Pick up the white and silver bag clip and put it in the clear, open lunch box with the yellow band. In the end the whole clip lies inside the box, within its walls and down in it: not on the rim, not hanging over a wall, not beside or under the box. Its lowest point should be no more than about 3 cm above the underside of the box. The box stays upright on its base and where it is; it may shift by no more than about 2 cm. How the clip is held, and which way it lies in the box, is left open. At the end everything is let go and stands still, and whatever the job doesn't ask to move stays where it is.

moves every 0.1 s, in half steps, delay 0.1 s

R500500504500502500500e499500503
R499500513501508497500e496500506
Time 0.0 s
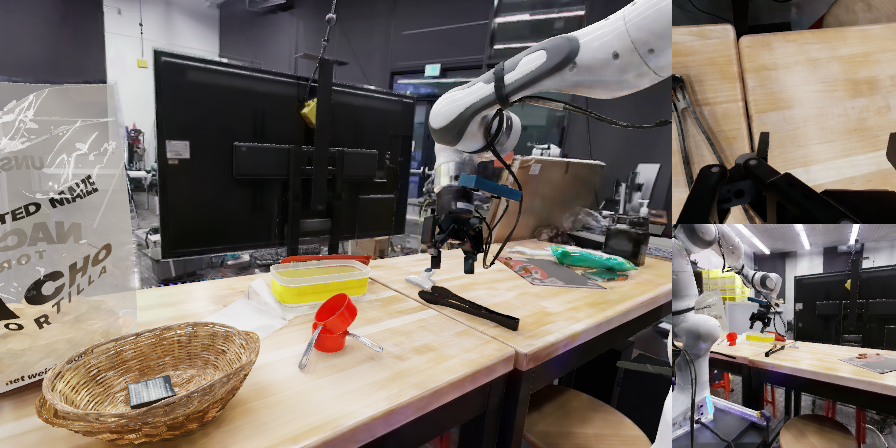C510 R561555425497593463411481458088e617460348

R498502531504518494500e491500515
R498504553507530491500e484502524
R497504577511540485500e478504535
R499506598512550482500e472504546
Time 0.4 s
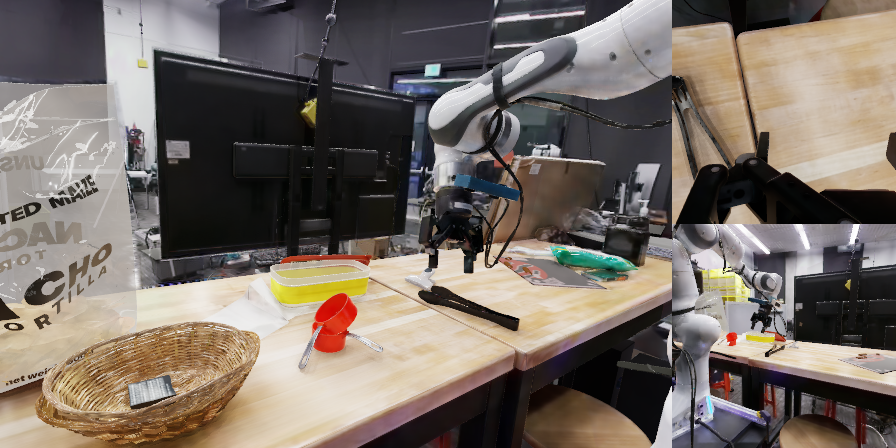C510 R561555428496594465407483466088e616460349

R499508613513558479500e465508556
R500510626515566479500e461510564
R504512635517572478500e459514569
R504514641517574478500e459516573
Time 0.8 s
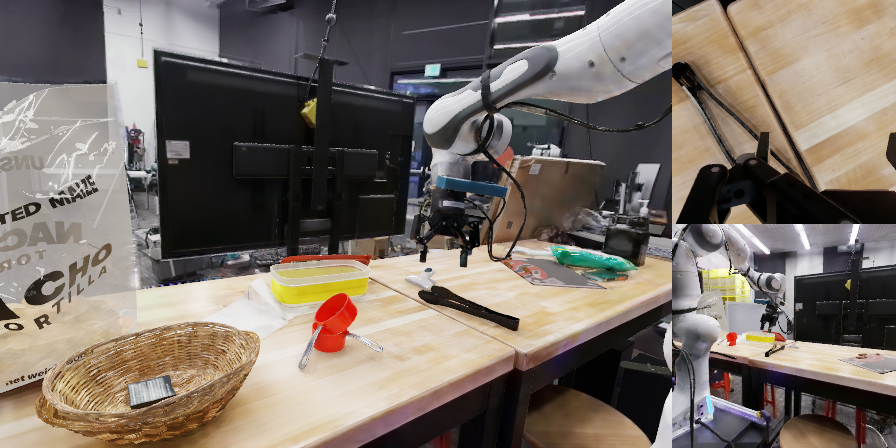C510 R561556442495596472400493494088e613461355

R505514643517578478500e460520575
R505516643517578478500e460524577
R507518642518578480500e461526579
R508518640518576482500e464528575
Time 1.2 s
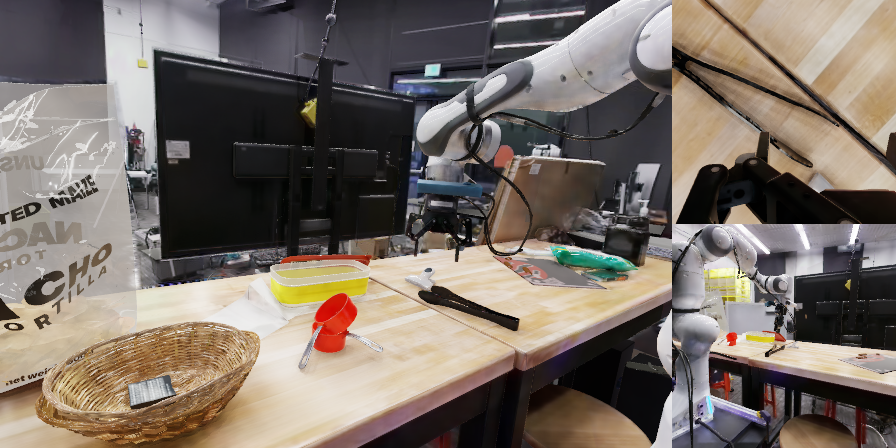C510 R562558461496598482405501532088e608463364

R513518635517574484500e467530572
R516516628516570487500e470530569
R516514617515564489500e474530563
R517512603514556492500e478528557
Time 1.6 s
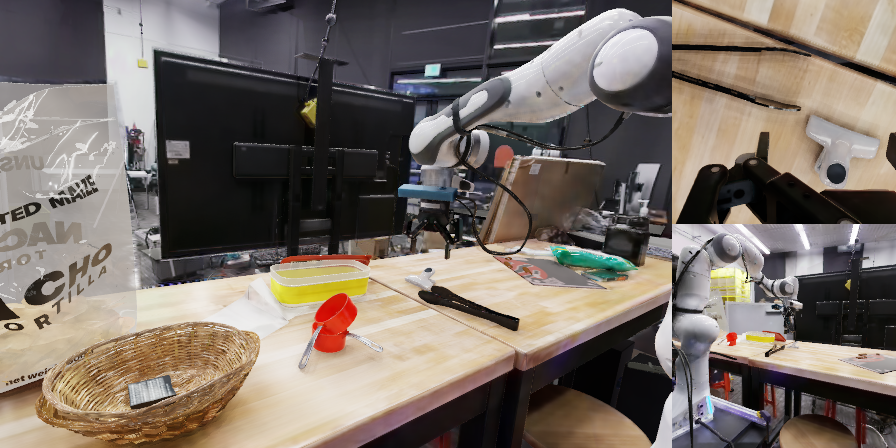C510 R563561478498600492423503564088e604466373

R515510589512548493500e482526546
R513508573510538494500e486520538
R509506553508526494500e490516528
R506502536507516497500e494510518
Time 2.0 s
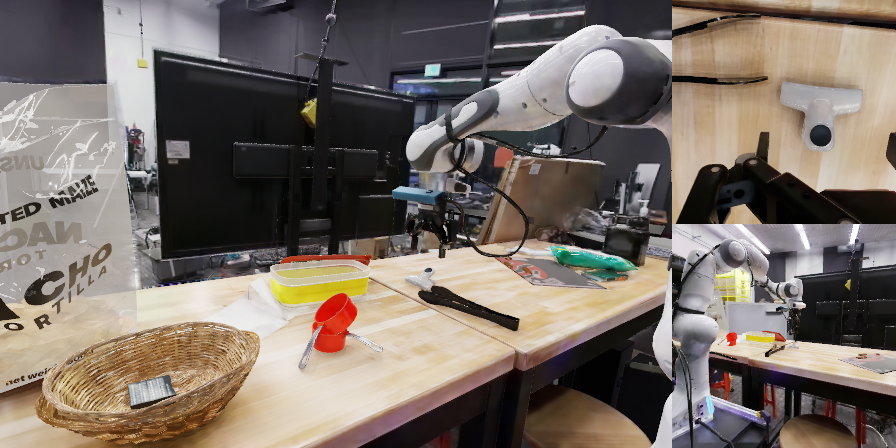C510 R565563489499600497440502580088e602469379

R503500523504510498500
R504498516504506498500
R505496513
R505498511
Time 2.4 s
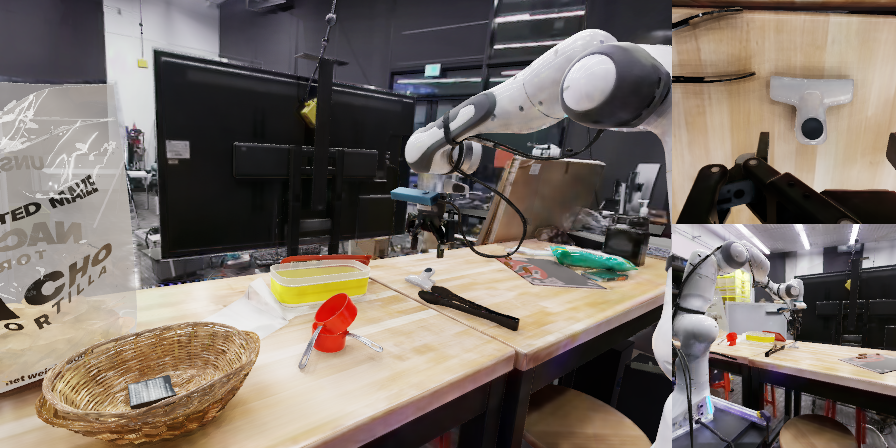C510 R565563492499600499444501583088e601470380

R504500509
R503500507
R500502504
hold
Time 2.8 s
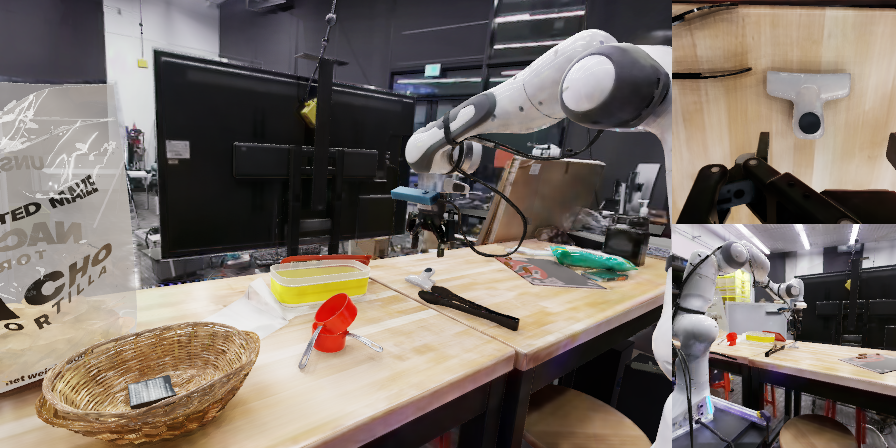C510 R566563493500600500445500583088e601470381

hold
hold
hold
hold
R509522496500500500472
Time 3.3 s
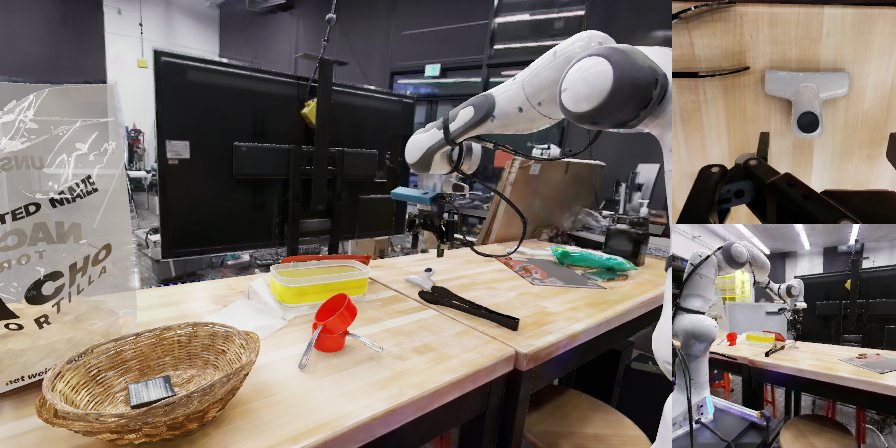C510 R566563493500600500445500583088e601471381

R519544494500502500472
R521564493500502500474
R520570490498502501484
R513564488498502501493
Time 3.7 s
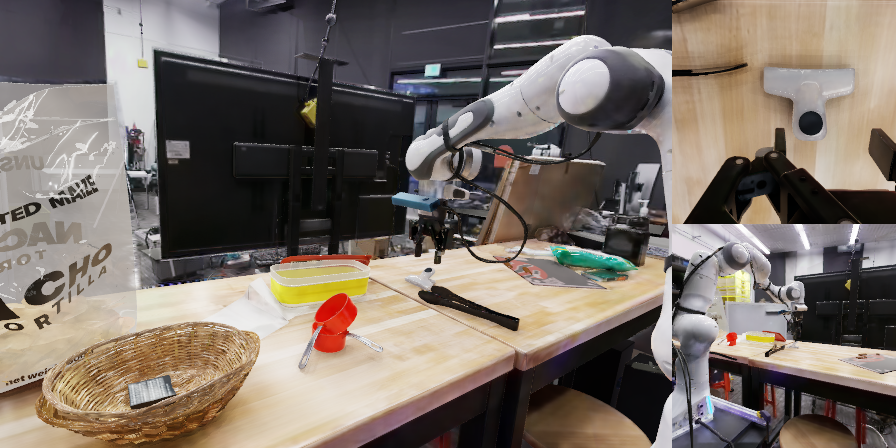C510 R568568494500600500446500584063e601471382

R508542488
R504532488
R502526488
R502524488
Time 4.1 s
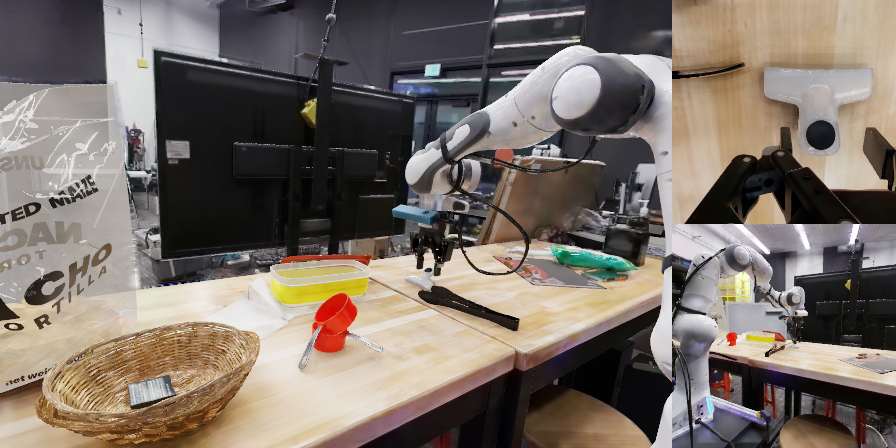C510 R569576494501600500446501584059e600472384

R502524488
R502524488
R500524489
R500522489
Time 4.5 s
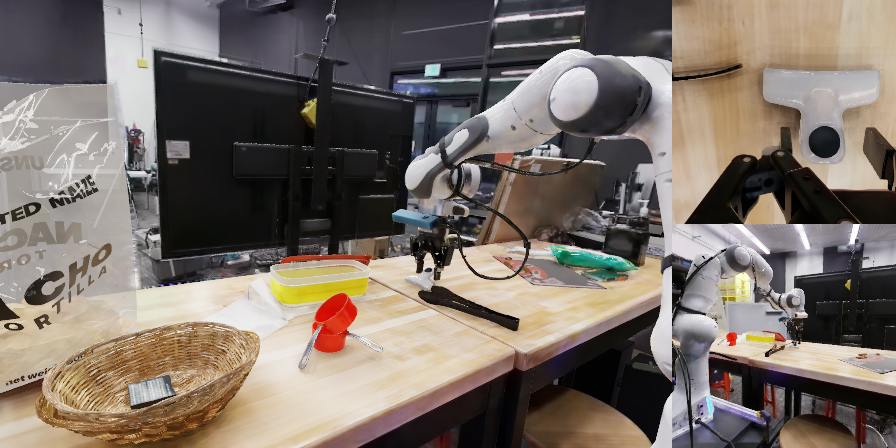C510 R569578494501600500446501584059e600473384

R500518489
R500512489
R500508489499500503460
R499506487499500503460
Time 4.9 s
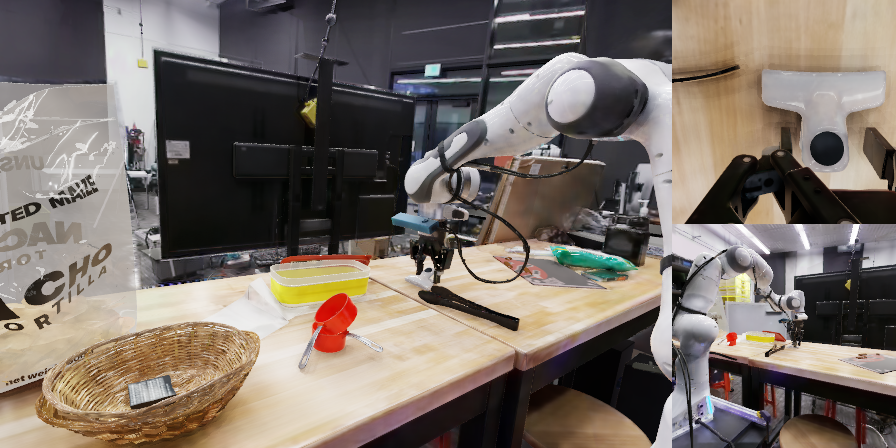C510 R569581494502600500446501584058e599473385

R499506487499500503460
R498504490499500503460
R498502490500500504462
R497500493500500504468
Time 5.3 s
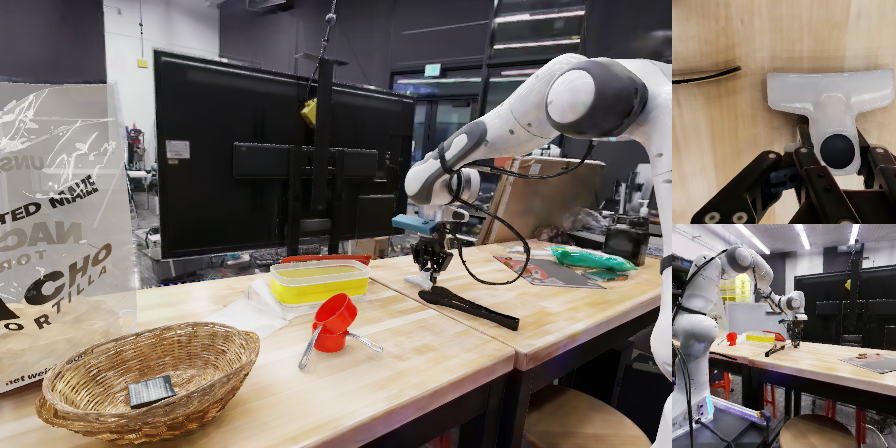C510 R569581493502600500446501584032e599473385

R497500493499500503468
R499500492499498503468
R500500494
R500500494
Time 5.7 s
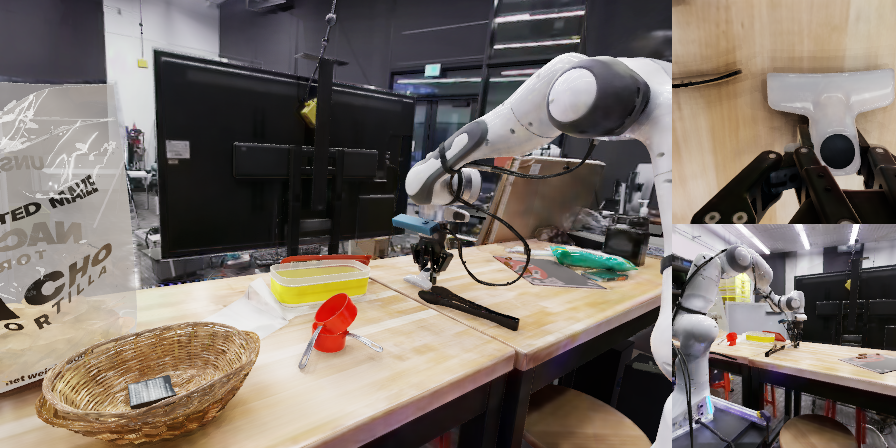C510 R569581493500600500447500585032e600473385

hold
hold
hold
hold
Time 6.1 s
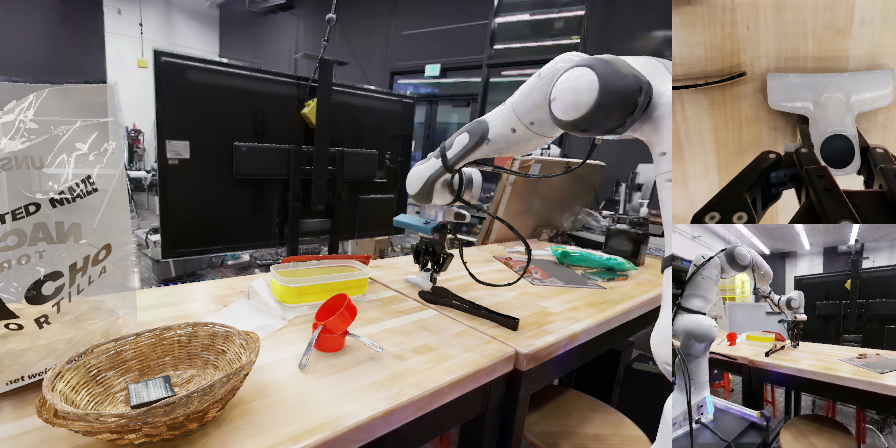C510 R569581492500600500446500584032e600473384

hold
R501462502
R498426501
R492382497499490498490
R485348495499480498490
R470348491501466497490
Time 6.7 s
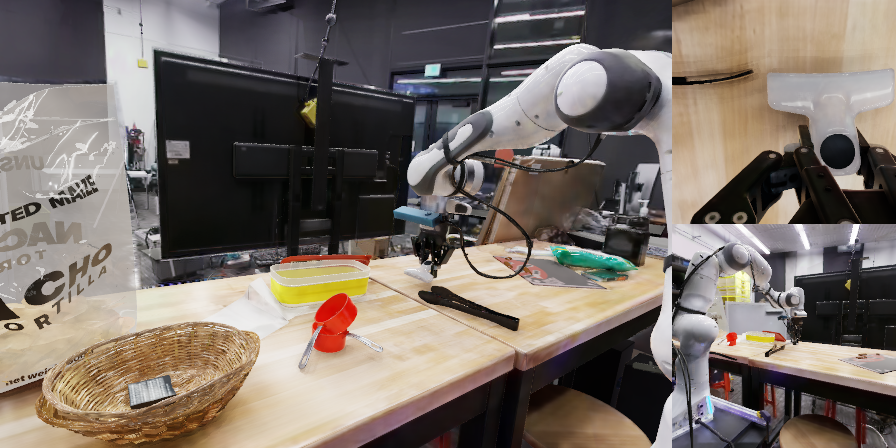C510 R568573491499600499444500583032e601471382

R457364485500456496490
R444398480500452494490
R437426478501452493490
R457458490501466491490
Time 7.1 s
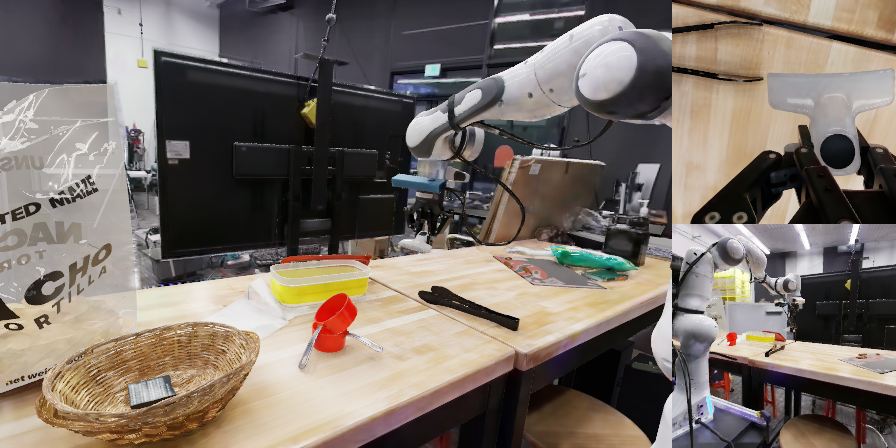C510 R560554488496600499428498569032e603468376

R456470488501466491490
R452472488501464491490
R439470482502458490490
R428468478502456490490
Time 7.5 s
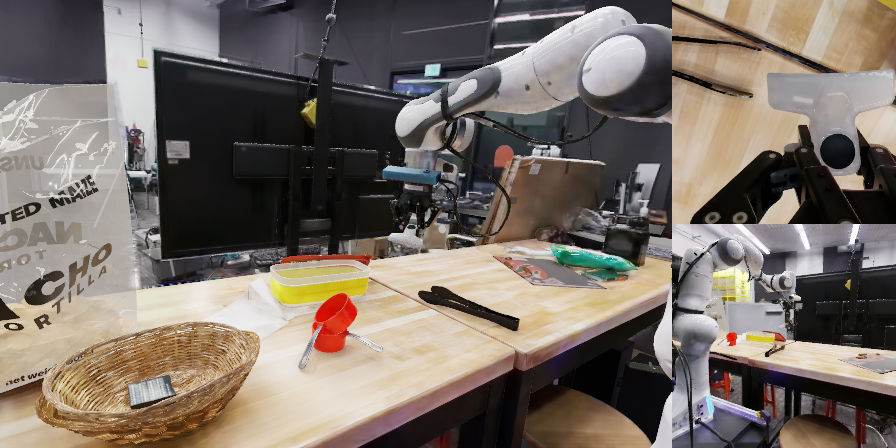C510 R551550483496600499416497554032e601467375

R425472477502456490490
R425476477502456490490
R426480479502456490490
R427484480503454492490
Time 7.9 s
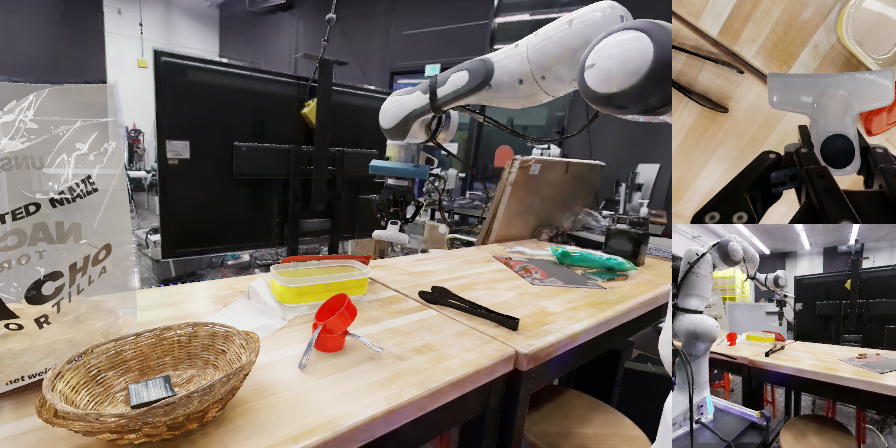C510 R537547477497600499406497533032e599468373

R424490484503454492490
R423492486503454492490
R424496488502456490490
R422498489502456490490
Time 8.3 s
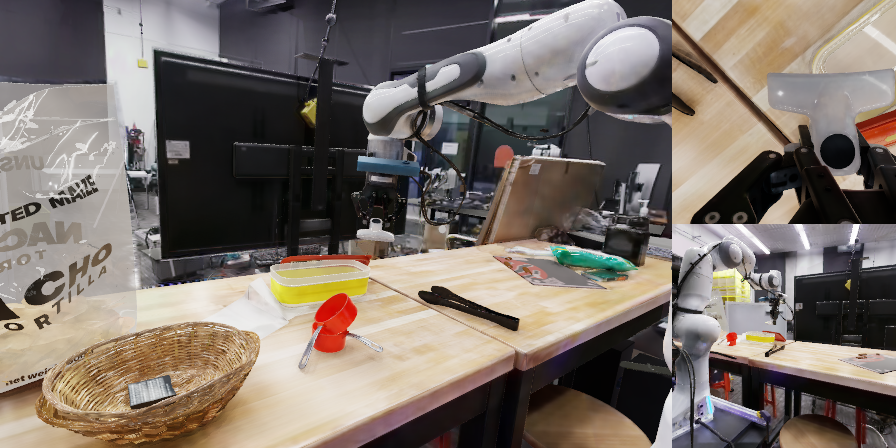C510 R525546470496600499401496510032e596468373

R420500490502456490490
R418500490503456492490
R418502490503456492490
R418504490503456492490
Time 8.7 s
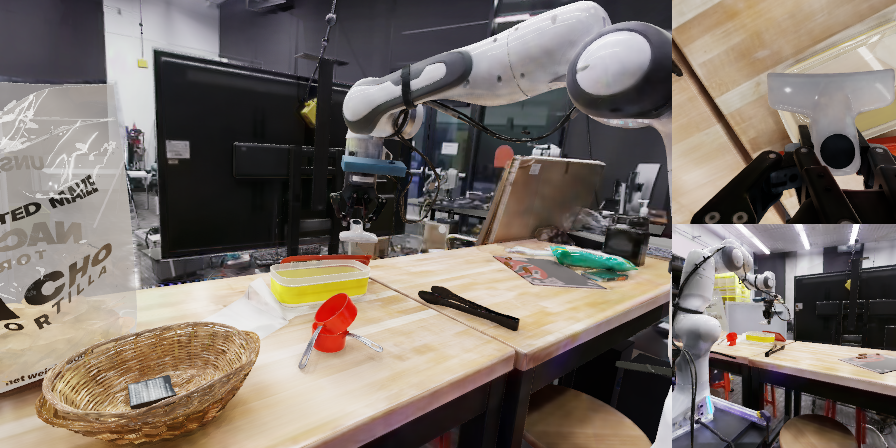C510 R512546464497600498401497486032e592470374

R418506490505456491490
R416510491505456491490
R442506502505468491490
R448510504503476492490
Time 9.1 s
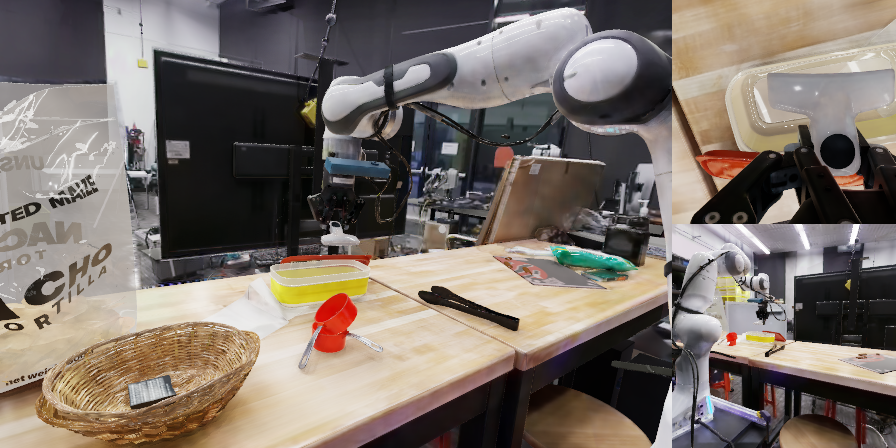C510 R499547459497600498407497464032e588472376

R454510508504482494490
R456510509504484494490
R466508512504488494490
R471512514506494493490
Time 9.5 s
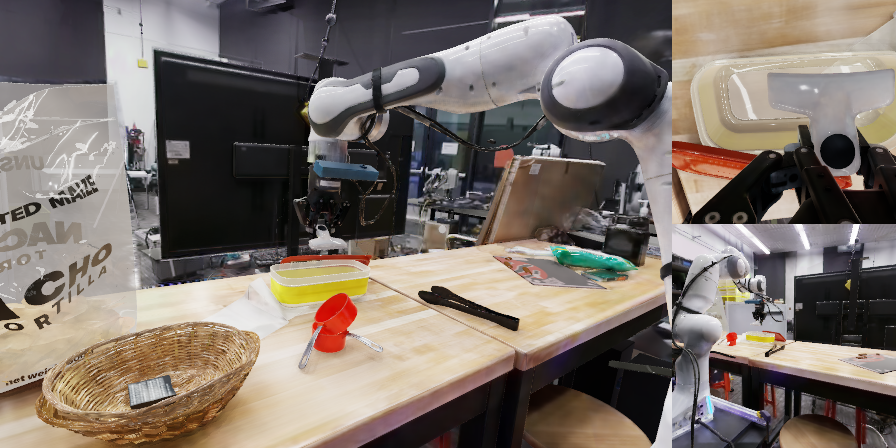C510 R492549456497600498411497454032e584475378

R477514518505498491490
R482514518506498493490
R482514518506500493490
R483514518506500493490
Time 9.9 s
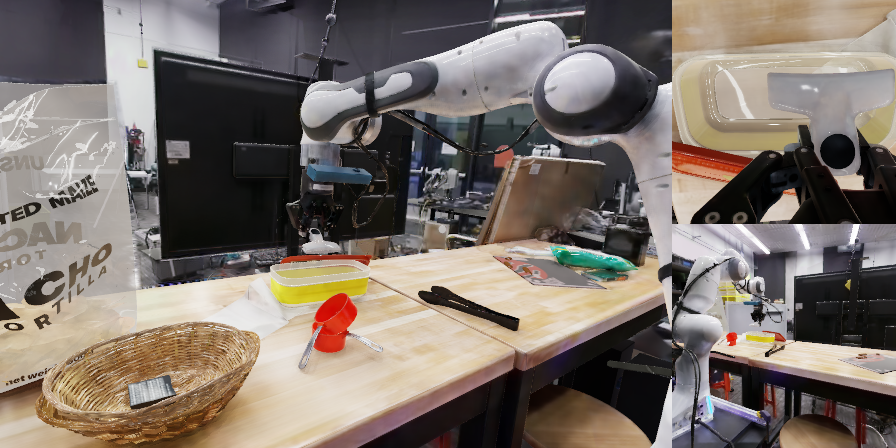C510 R489551454498600497413497452032e582476378

R482512520506502493490
R482512520507502495490
R482512520507502495490
R486508523507504495490
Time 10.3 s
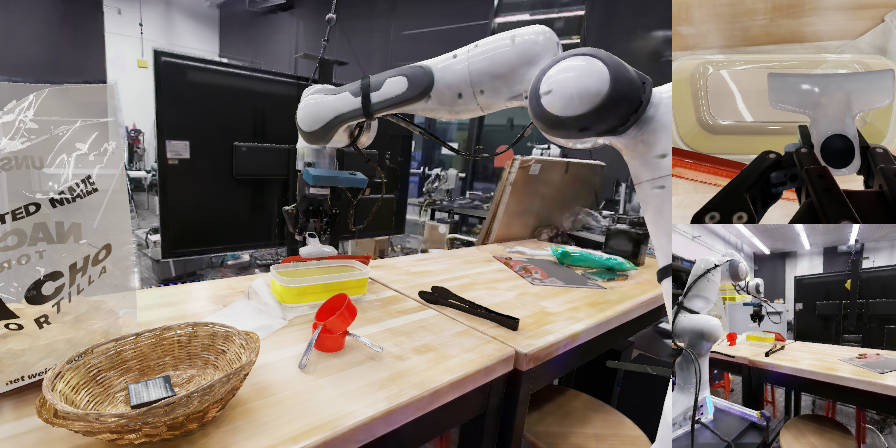C510 R487553453499600497413497451032e581477379

R488504524507504495490
R489502526507504497490
R492500527507504497490
R491500525507504497490
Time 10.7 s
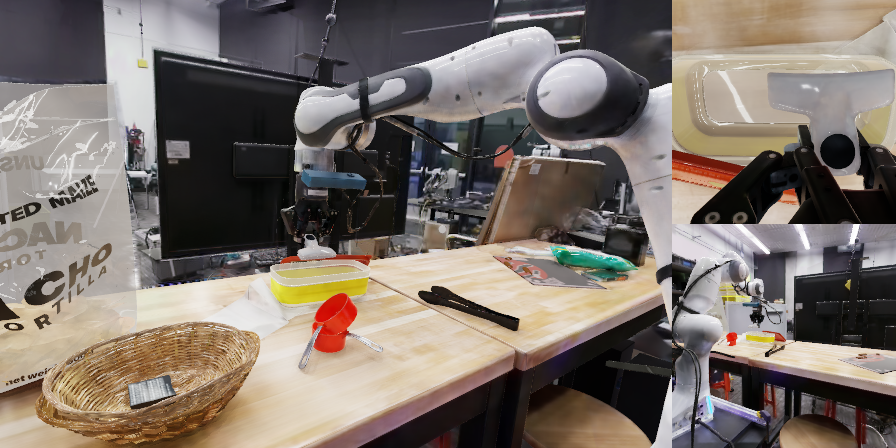C510 R487554453499600497413497450032e580478379

R493500525507504495490
R492500523507504495490
R493502516505504496490
R499502507
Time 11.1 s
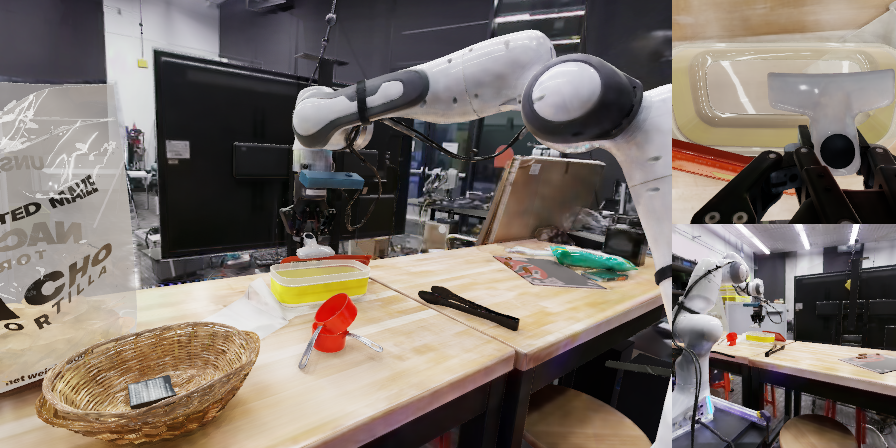C510 R486554456500600500413500451032e579479380

hold
R506498498
R507496497
R507496497
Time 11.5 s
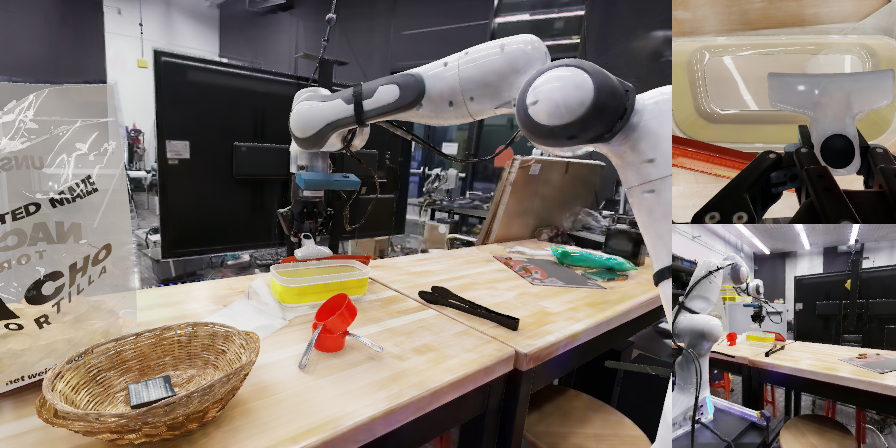C510 R485555456501600500412501452032e578480381

R506498498
R506498498
R504498498
R503498497
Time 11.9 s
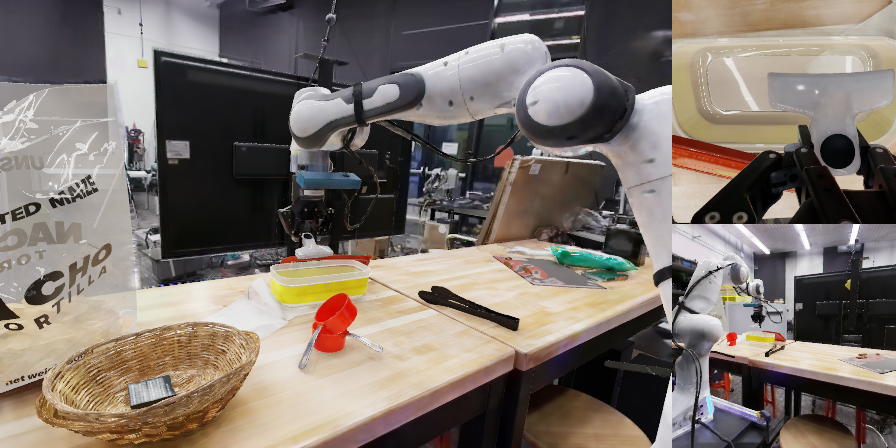C510 R485554456501600500412501452031e578480381

R503498497
R503498497
hold
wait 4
R501502497
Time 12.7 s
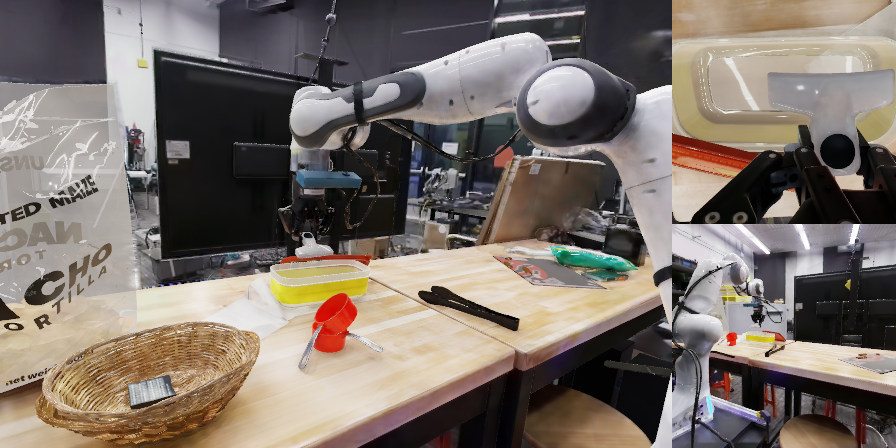C510 R485554456501600500412501452031e578480381

R501504497
R502502499
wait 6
R496524502499498503490
R494548500
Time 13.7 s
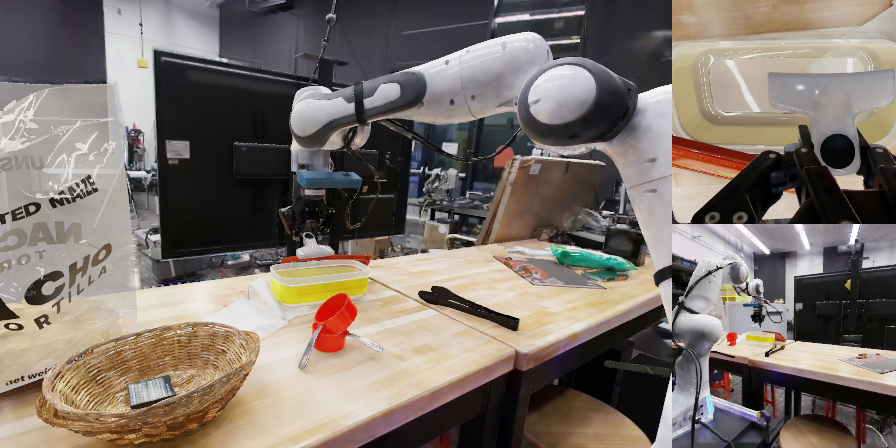C510 R486554456501600500412501452031e578479380

R494570500499496503490
R494582502499494503490
R493586503
R492586506
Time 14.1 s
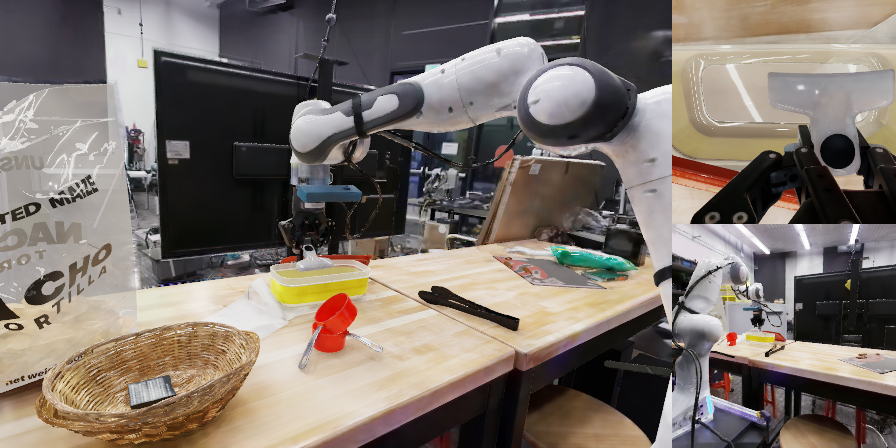C510 R486563455502600500413501451031e578480381

R490582508
R490576508
R490560508
R490548508
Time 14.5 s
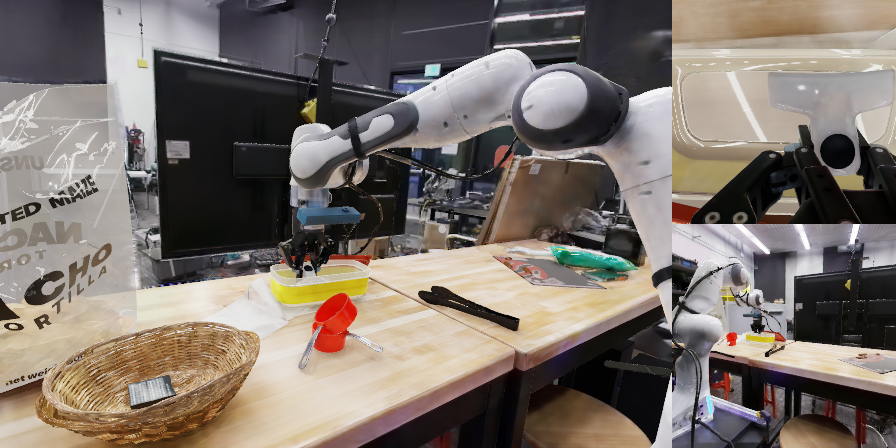C510 R486574455502600499413501450031e577481382

R489532509
R489522511
R489516511502498504523
R489512511501498502523
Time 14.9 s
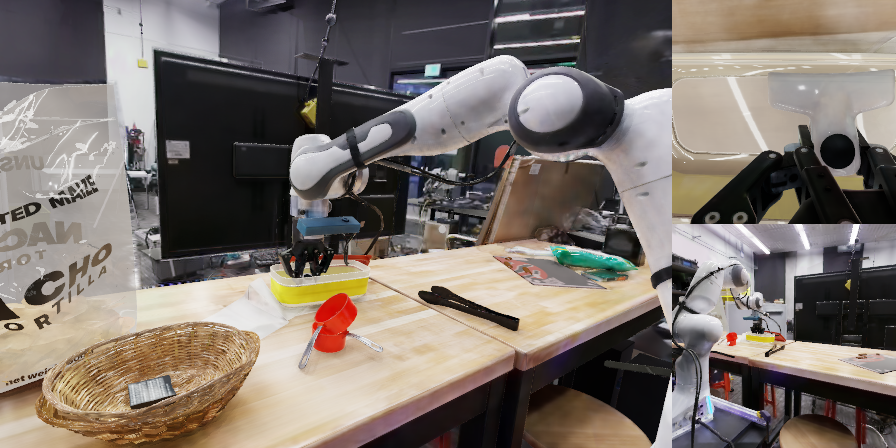C510 R487578455501600499413501450031e577482382

R489510511501498502523
R489510511501498502516
R489510511501498502507
R489510511
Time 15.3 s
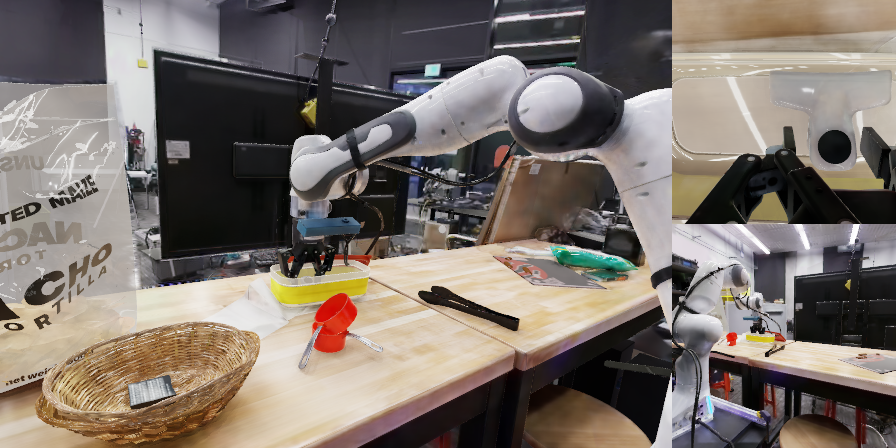C510 R487579455501600499413501450055e577482382

R489476511
R490440508
R492394508
R496360502
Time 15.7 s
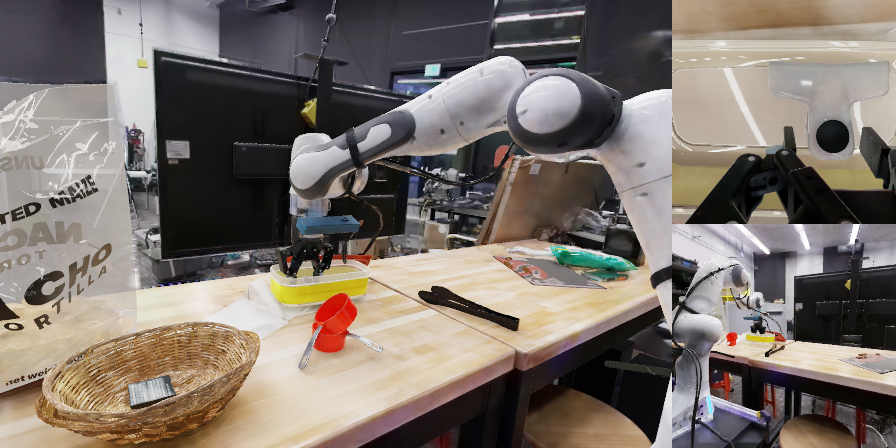C510 R485576456500600500414500450054e577482383

R500338496497500499534
R501330491497500499534
R499378487497500499531
R497430488496500500522
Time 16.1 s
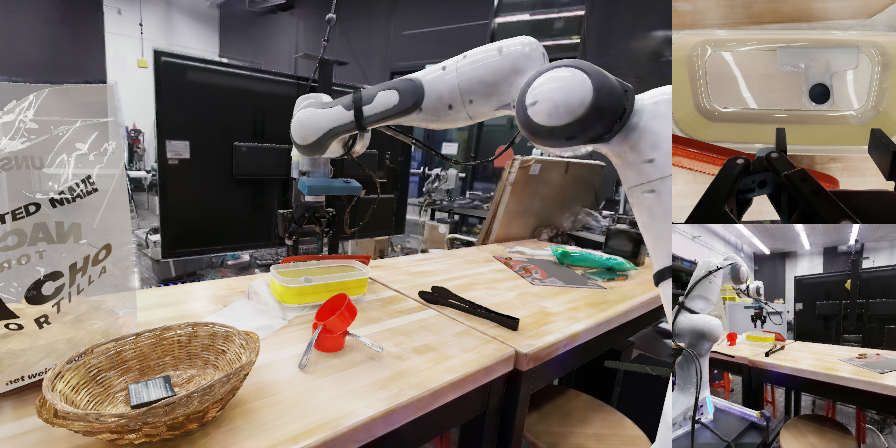C510 R485555458500600501413501450070e578480381

R497476488496500500514
R497498488495500498505
R497502488
R497500488
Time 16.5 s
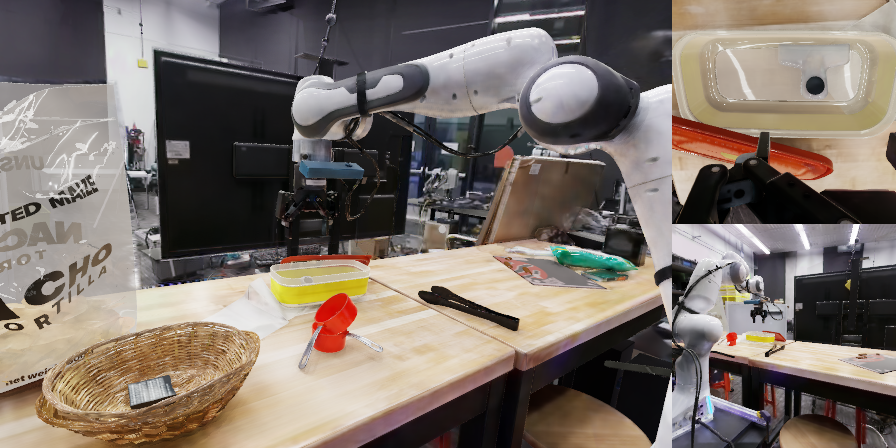C510 R486549458500600502413501450088e579479380

R494496492
R493496494
R495496498
hold
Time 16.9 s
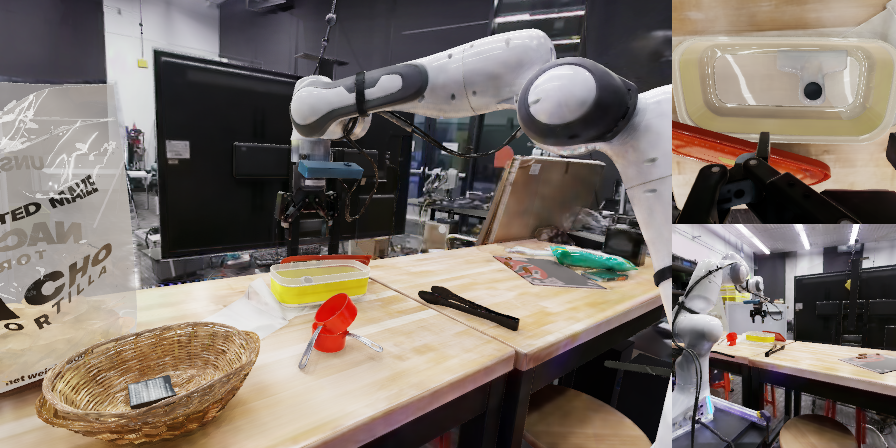C510 R485549456501600500414501449088e578480380

hold
hold
hold
hold
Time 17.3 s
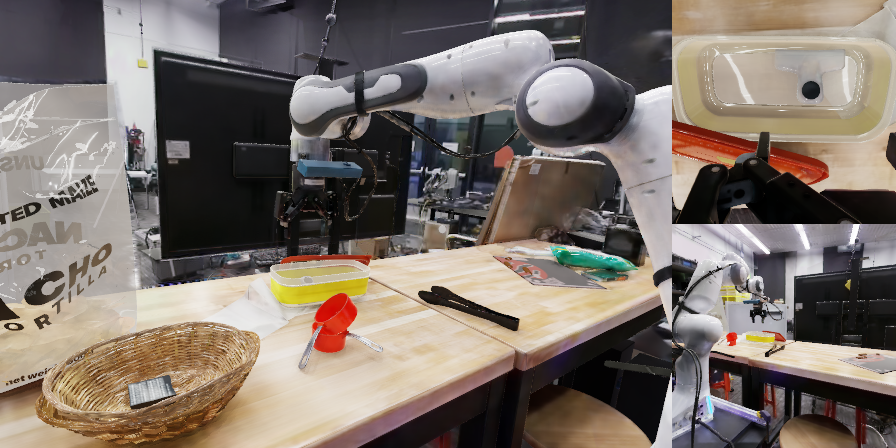C510 R485549456501600500414501450088e578480381

hold
hold
hold
hold
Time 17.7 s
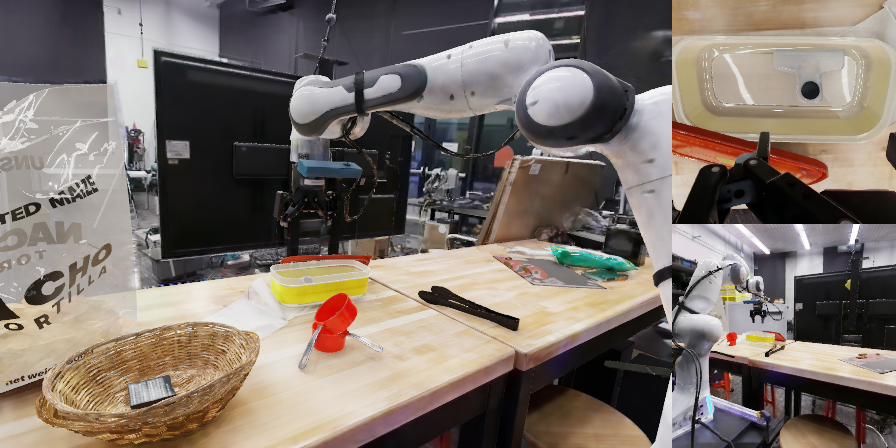C510 R485549456501600500414500450088e578480381

hold
hold
hold
hold
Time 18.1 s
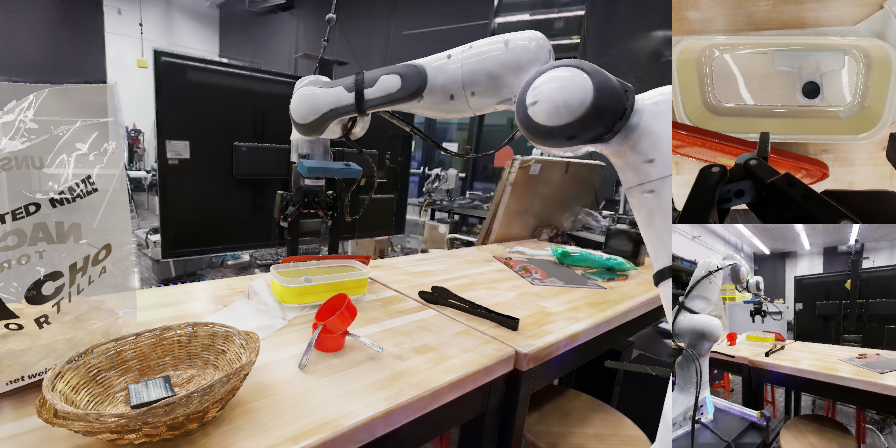C510 R485549456501600500413500450088e578480381

hold
hold
hold
hold
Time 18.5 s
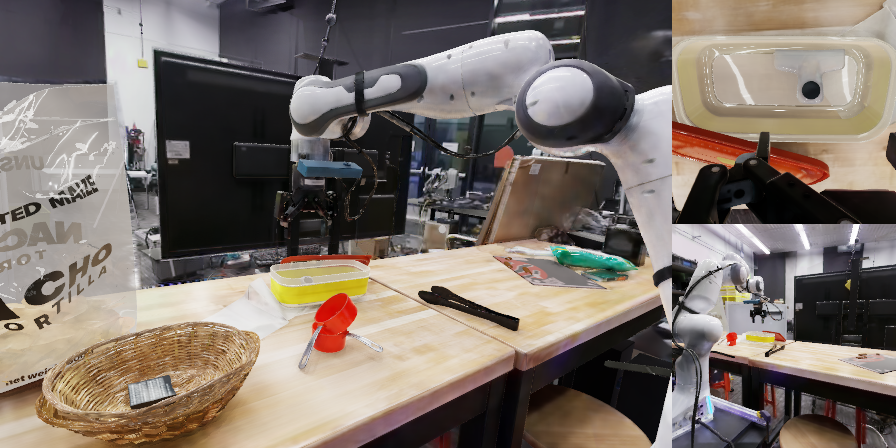C510 R485549456501600500413500450088e578480381

done
